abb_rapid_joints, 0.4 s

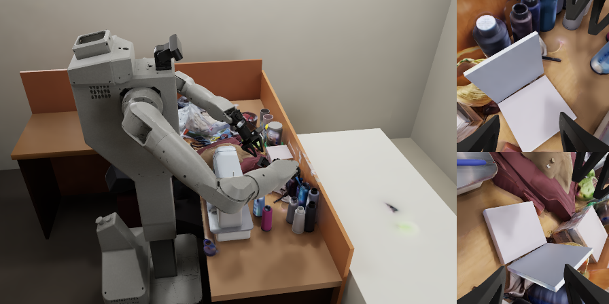R joints -61 -46 86 87 -6 36 46, 549 -54 175, -17 77 -61, 54 59 60, 53. L joints 31 58 -59 -116 57 36 -4, 519 95 189, 48 -56 -68, -76 -65 -1, 54. Camera 115 -1531 1334, 13 82 -56, 99 -15 0
T_ROB_R: MoveAbsJ [-61.1,-46.0,85.9,86.9,-6.1,36.0,45.6], vmax, fine, tool0;
T_ROB_R: g_MoveTo 53.3;
T_ROB_L: MoveAbsJ [31.2,58.1,-59.3,-116.3,57.0,35.6,-3.8], vmax, fine, tool0;
T_ROB_L: g_MoveTo 53.8;

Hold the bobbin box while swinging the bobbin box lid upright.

Stop;
